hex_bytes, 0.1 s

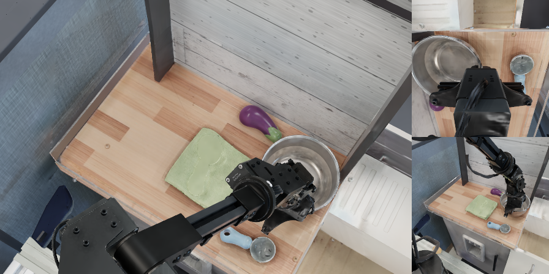R 107 731 207, 8 99 13, -53 16 -83, 6. Camera 778, 0 92 39, 100 0 0

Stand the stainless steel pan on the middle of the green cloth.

8147DE7C5809803809FFF
